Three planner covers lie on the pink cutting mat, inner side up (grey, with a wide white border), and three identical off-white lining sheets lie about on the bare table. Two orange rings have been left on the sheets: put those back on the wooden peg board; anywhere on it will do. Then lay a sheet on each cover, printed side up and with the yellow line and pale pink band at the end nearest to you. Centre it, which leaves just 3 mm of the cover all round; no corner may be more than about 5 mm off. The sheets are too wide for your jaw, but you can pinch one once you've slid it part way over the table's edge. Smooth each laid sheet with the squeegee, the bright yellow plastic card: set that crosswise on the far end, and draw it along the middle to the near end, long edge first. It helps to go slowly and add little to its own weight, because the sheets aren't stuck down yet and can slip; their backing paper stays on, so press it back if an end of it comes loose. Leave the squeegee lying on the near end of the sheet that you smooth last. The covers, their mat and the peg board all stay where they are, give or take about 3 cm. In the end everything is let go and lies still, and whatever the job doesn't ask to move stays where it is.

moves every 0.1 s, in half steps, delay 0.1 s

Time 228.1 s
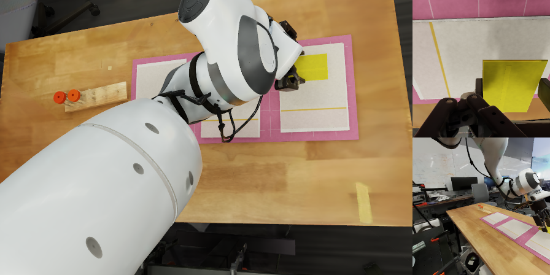C573 R516661319545589503501496600060e458543218

R512544562492500506490
R497548553492500506490
R488548539493500507490
R487548528493500507490
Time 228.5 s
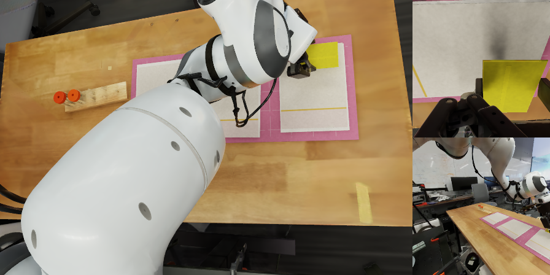C573 R519666326545589503501496600060e461552222

R488542518493500507490
R491538511493500507490
R488530508493500507490
R487526506493500507490
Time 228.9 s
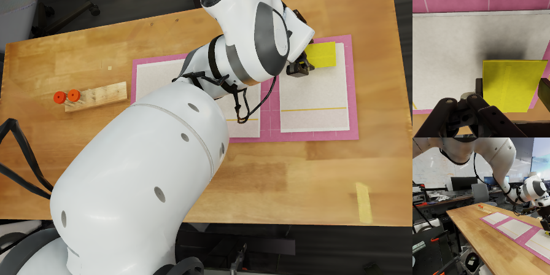C573 R520670327545589503501496600060e461557224

R487520506493500507490
R486518504494500506490
R488514503493500507490
R488512503493500507490
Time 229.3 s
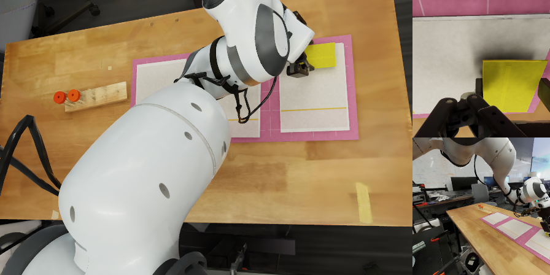C573 R520672328545589503501496600060e462559224

R488512503494500506490
R487512502493500507490
R488510503494500506490
R492506503
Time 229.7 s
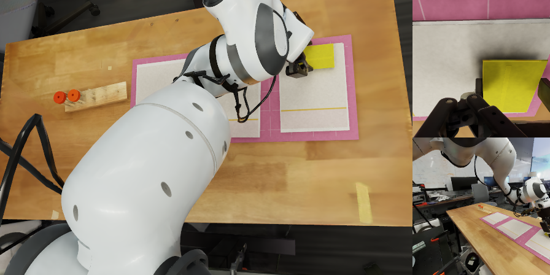C573 R518673328543590501501499600060e462560224

R497502502
hold
hold
hold
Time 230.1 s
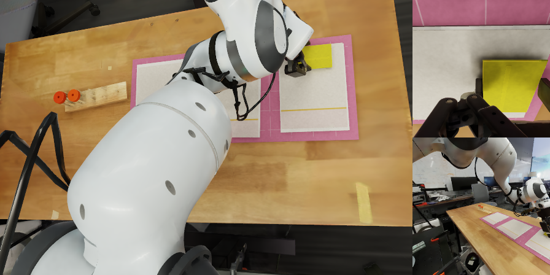C573 R518673328542591500501499600060e462561225

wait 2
R499500496
R499498491
R499498484
R499498474
R499498462
R498494453
R498496443
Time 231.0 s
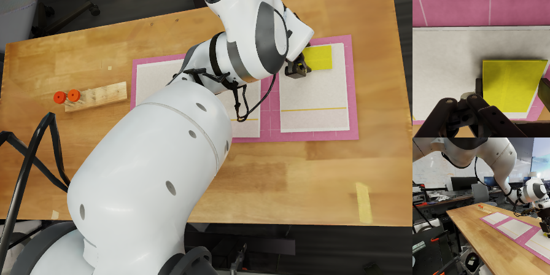C573 R518674327542591500501500600060e462560224

R499496438
R499496433
R498496432
R498494432
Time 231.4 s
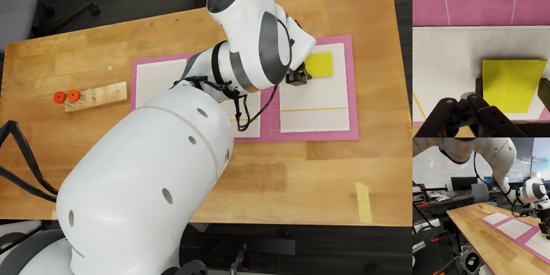C573 R518674321540591500501500600060e462555223

R497494430
R497494430
R497494430501502494490
R497494430504502495490
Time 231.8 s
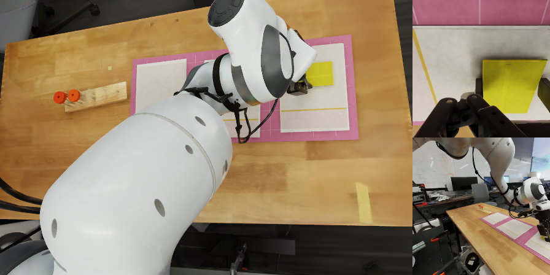C573 R518674315540592500500500600060e461550221

R498494432504502495490
R498494429504502495490
R498494429
R497494430
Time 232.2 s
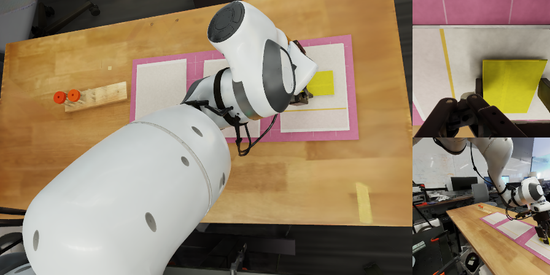C573 R518674309541591500500500600060e460545219

R497494430
R495494431
R495494431
R494494430
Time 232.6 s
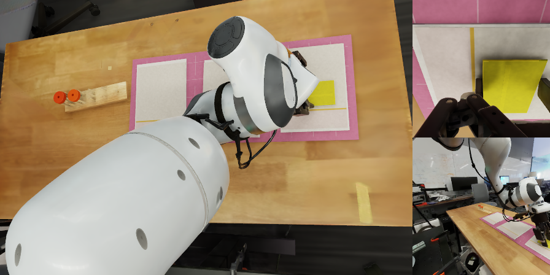C573 R518674303541591500500500600060e460541217

R494496430
R493496432
R493498435
R494498444
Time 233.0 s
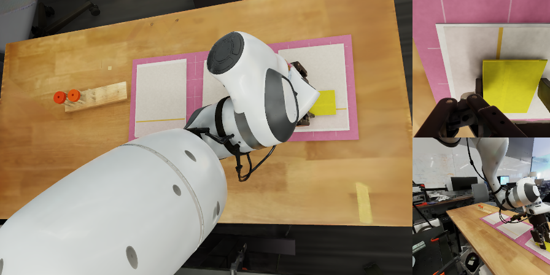C573 R518674297541591500500500600060e459539215

R494498451
R495498460
R495498467
R496498472
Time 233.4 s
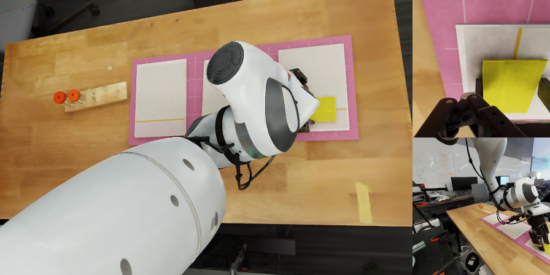C573 R518674294541591500500500600060e458537214

R495498474
R495498474
R495498482
R497500488
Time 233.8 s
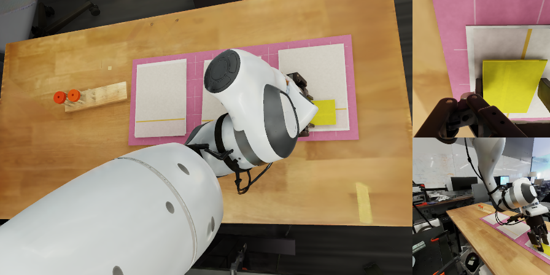C573 R517673292542591501501499600060e458536213

R499500496
hold
R502498506
R502498506
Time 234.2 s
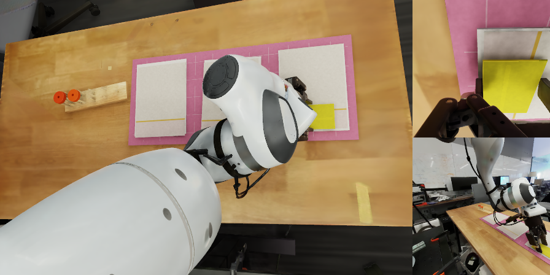C573 R517673291542591501501499600060e457535213

R502498506
R502498506
R502498506
R502498506
R502498506
R502498506
R502498506
R502500506
R502500503
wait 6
R501502502497500499514
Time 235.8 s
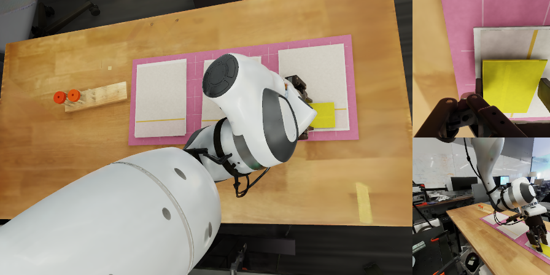C573 R517673291542591501501498600060e457535213

R501502502497500499513
R501502502497500499513
R502504499497500499508
hold
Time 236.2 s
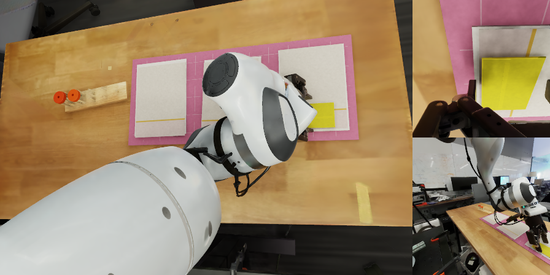C573 R517673291543590501501499600073e457535213

hold
hold
hold
hold
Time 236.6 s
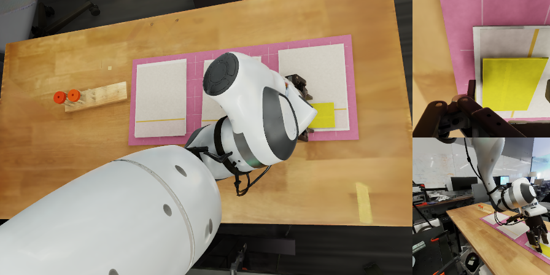C573 R518674291543590500501499600073e457536213

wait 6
R497488499
R497476499
R482448498
R465424495
R425404488502500503500
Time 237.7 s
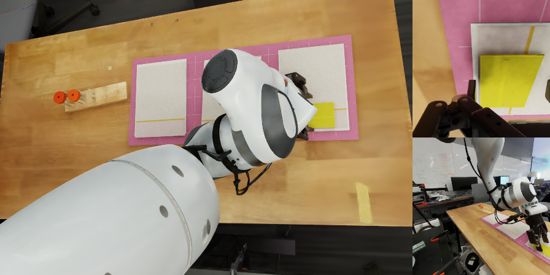C573 R517670293544590500501499600073e456533211

R389394478
R354414465503502515477
R331436456504504521477
R321472451508506533480
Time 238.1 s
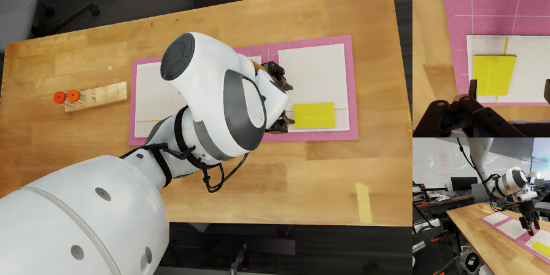C573 R496657293539592502498498600057e451524204

R320498450509506542489
R322516450511506548500
R325524458514502550500
R351528465515502548500
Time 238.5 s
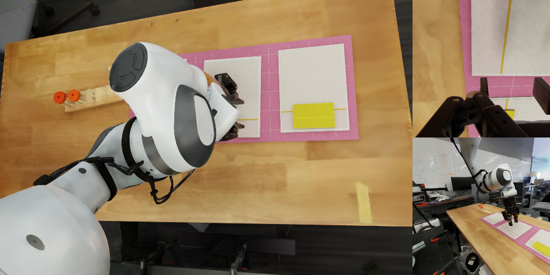C573 R471659289520598504500496600050e449520199

R377530467515502540500
R423534475512502528500
R456536481509504518500
R484540487507504510500
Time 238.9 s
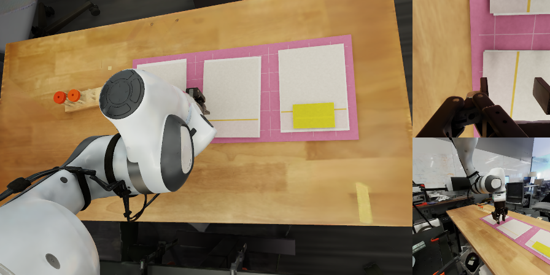C573 R454664286503600508501492600050e450519199

R497548492506504506500
R502546496505504504500
R503544498505504504500
R504534502505504504500
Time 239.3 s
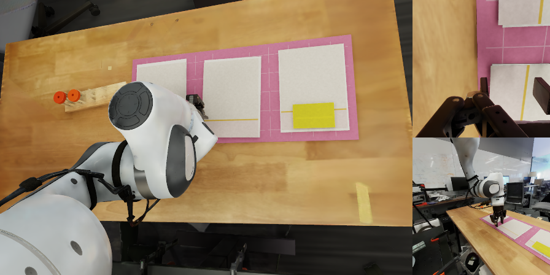C573 R453671285502600508501492600050e451522201

R505524504505504504500e494514516
R506516508506504501500e493512512
R506510513506504501500
R506508513
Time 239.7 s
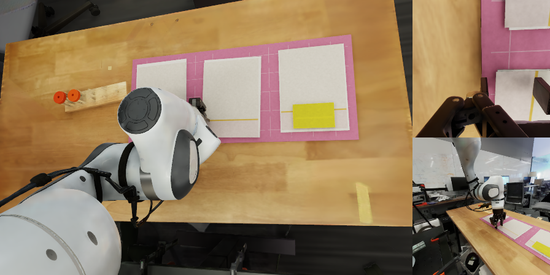C573 R453674285500600509501491600050e451523203

R507506514
R508506512
R507504510
R506504508
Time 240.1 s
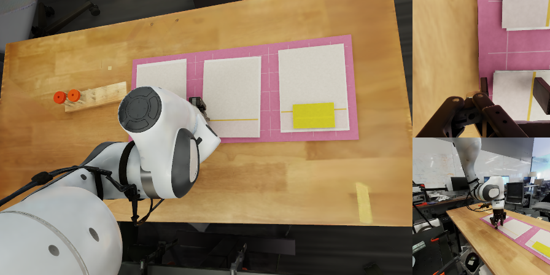C573 R453674285500600509501491600050e451524204

R507504507
R506504506
R507504503
hold
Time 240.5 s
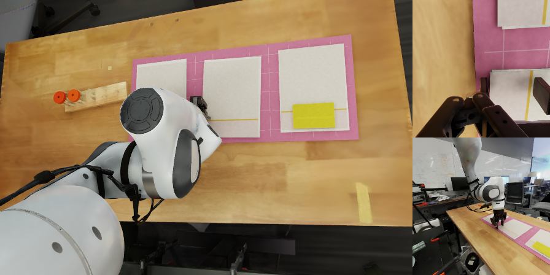C573 R453674286500599511503489599050e451524204

hold
hold
hold
hold
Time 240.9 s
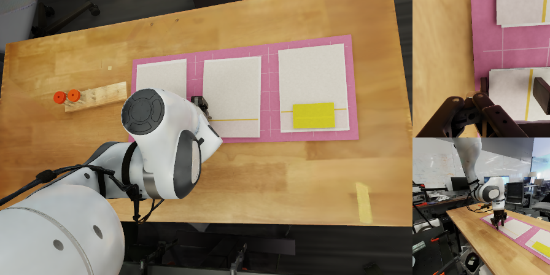C573 R454674287501599511503489599050e450524204

R500498500
hold
R498498501
R499498503
R499496506
R499496506
R499496506
R499498506
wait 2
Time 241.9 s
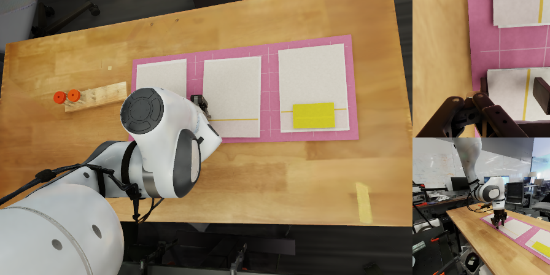C573 R453674287501599511503489599050e450524204

hold
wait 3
R501500497
R499496496
R501484497
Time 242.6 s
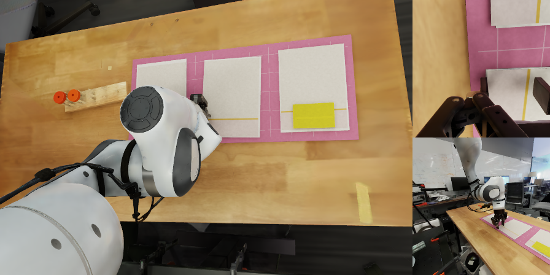C573 R453674288501599511503489599050e450524204

R502474496
R514460500496500501500
R525448505493500500500
R546446515491500501500
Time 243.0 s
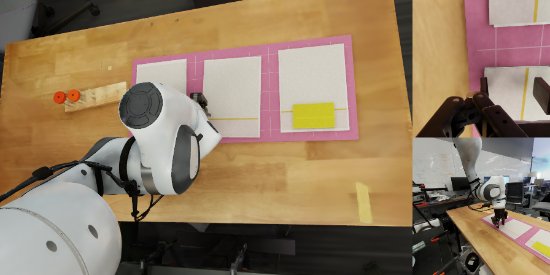C573 R454672288501600509503491600050e451524203

R563448523488498501500
R572458524488498501500
R572466524487500502500
R554478519489500502500
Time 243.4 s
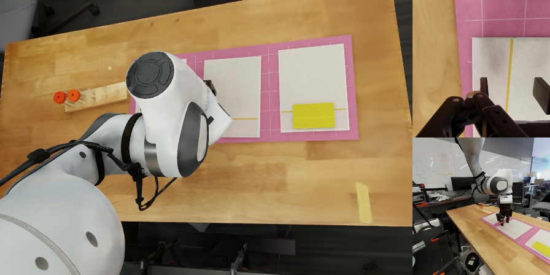C573 R463665292501600503503497600050e453523202

R538488518492500503500
R522498512
R512504507
R507506503
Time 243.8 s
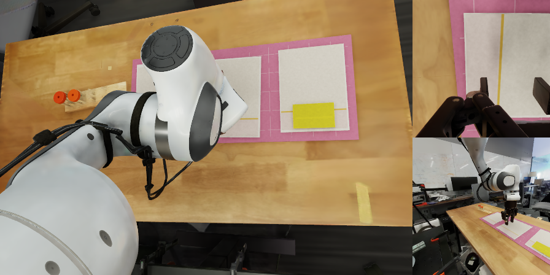C573 R468663294500600500503500600050e455523203

R504504499
R504502499
hold
hold
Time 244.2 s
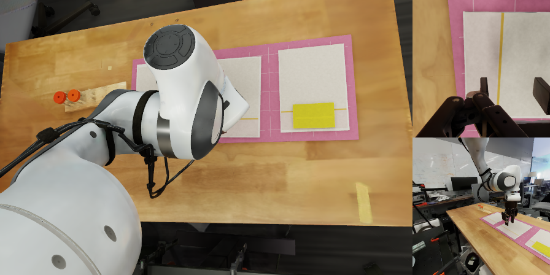C573 R468663294500600500503500600050e455524203

hold
hold
R496500501
hold
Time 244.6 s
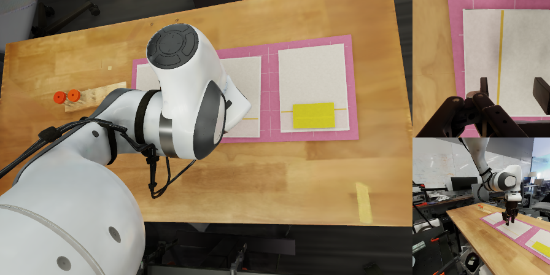C573 R468663294500600500503500600050e456524203

hold
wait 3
R500488500
R500478500
R481458496
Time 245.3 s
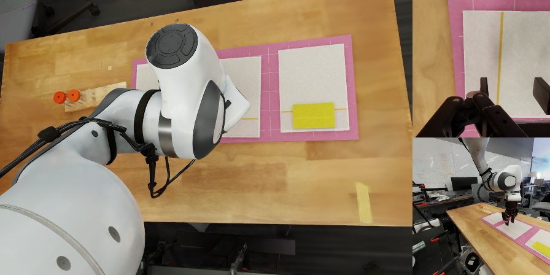C573 R468663294500600499503501600050e456523203

R461440492
R418438485502500499500
R382442478
R348470467505500497500
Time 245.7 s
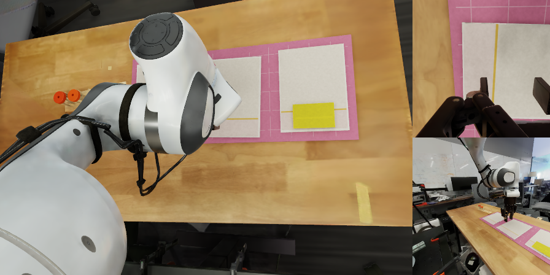C573 R460656296498600500501500600050e453521201

R332496458509500496500
R330518455514500496500
R337532458518498495500
R363538461517498493500
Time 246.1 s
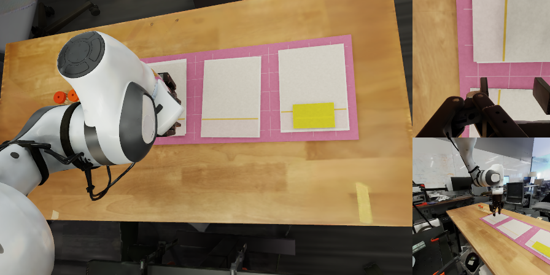C573 R432658292498600503499497600050e445520199

R385542469516498494500
R427546481514500496500
R460550491511502495500
R489552498509502496500
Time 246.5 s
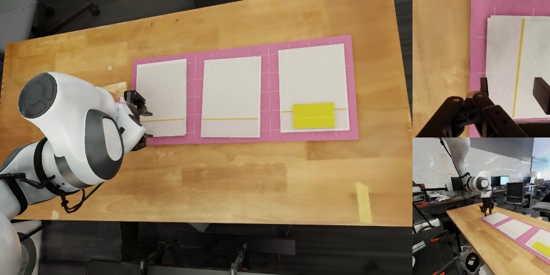C573 R416664288498600507497492600050e439521200

R506552501507502496500
R509546503507502496500e477522520
R508538504507502496500e477520516
R503528508507502496500
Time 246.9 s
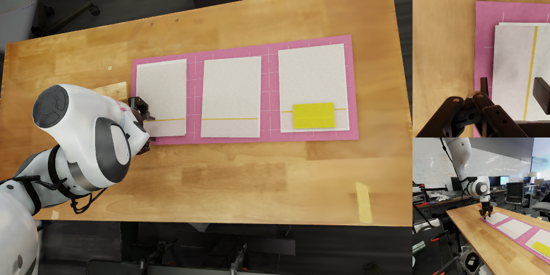C573 R416671287499600508497492600050e437524203

R498520508508502497500
R499512513506502498500
R500508514506504498500
R500504514506504498500
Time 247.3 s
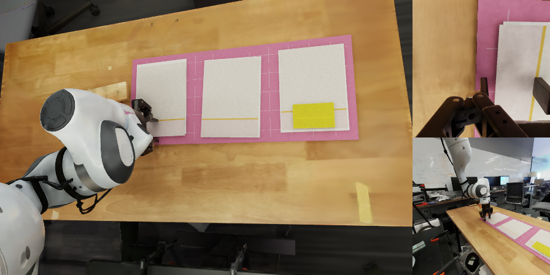C573 R416674287499600508496492600050e436526205

R500502514506504498500
R499500510506504498500
R498500508506502498500
R500500507506502498500
